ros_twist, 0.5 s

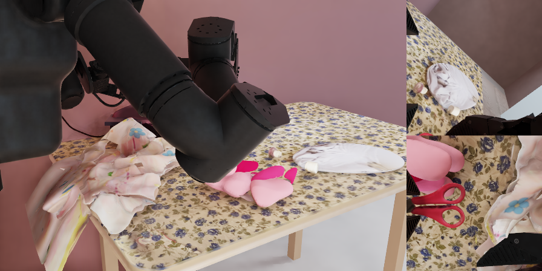R 405 -126 152, 39 28 -88, 70 52 48, 25. L 420 3 209, 83 -49 -26, -53 -55 -64, 79. Camera -278 -807 455, 64 70 -32, 74 -68 0

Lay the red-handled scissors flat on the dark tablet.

right_twist: {linear: {x: 0.180, y: 0.104, z: 0.075}, angular: {x: 0.13, y: -0.36, z: 0.21}}
right_gripper: {position: 0.000}
left_twist: {linear: {x: -0.001, y: 0.001, z: 0.000}, angular: {x: 0.00, y: 0.00, z: 0.00}}
left_gripper: {position: 0.081}
